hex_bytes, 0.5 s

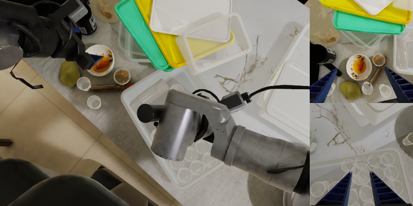R 169 709 122, 50 84 22, 40 0 -92, 40. L -179 643 317, 44 82 36, 64 -1 -77, 103. Camera 821, 0 97 23, 100 0 0

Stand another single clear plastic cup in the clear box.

7A657D7F88677F4747A2C800800800800800800000
